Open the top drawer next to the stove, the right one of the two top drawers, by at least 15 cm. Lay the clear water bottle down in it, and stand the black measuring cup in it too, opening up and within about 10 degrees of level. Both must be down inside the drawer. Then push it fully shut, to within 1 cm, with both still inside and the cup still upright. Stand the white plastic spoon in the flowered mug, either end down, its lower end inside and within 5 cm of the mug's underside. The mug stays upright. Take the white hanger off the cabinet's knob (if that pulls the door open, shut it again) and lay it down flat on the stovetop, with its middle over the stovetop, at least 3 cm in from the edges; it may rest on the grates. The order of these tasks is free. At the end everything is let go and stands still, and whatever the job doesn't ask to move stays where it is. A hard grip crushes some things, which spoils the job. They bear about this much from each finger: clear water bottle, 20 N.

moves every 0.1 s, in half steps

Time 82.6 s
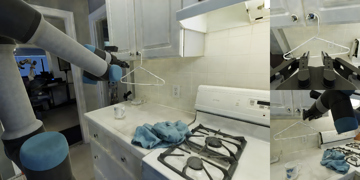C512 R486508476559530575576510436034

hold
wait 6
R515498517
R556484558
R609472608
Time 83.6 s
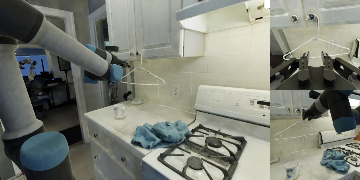C512 R486508478559530575576510436034

R657464650
R681466664
R666476643
R623486601
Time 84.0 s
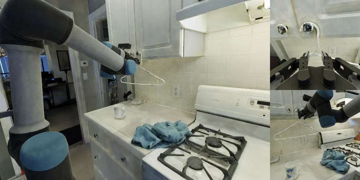C512 R506504497559531575576510436034

R579494561
R543498531
R524500514
R511500505
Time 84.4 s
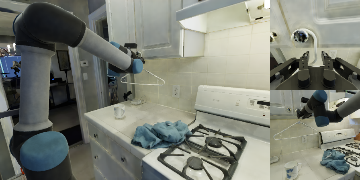C512 R514503503559531575576510436034

hold
R496500494
R494500493
R492500492
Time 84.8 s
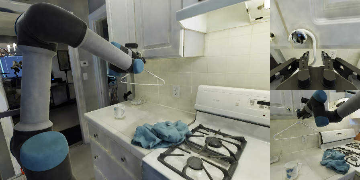C512 R514503503559531575576510436034

R493500495
R493498495
R494498498
R496498498
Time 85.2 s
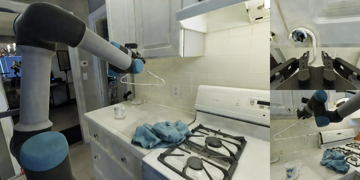C512 R514503503559531575576510436034

hold
hold
hold
hold
R501500503499500502466
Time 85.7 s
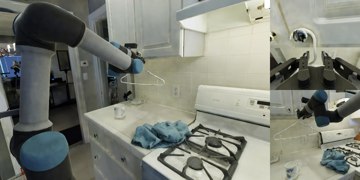C512 R513503502559531575576510436034

R501500503499500502466
R501500503499500502466
hold
R502498501500500500478
